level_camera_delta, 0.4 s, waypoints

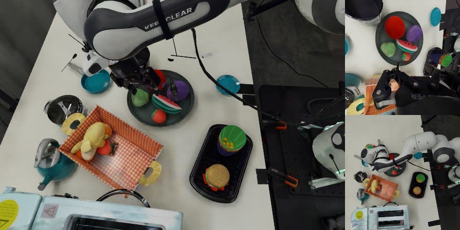R -80 585 379, 39 92 -12, 87 -40 -28, 86. Camera 731, 0 89 46, 100 0 0

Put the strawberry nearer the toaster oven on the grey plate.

R494479498496500498502
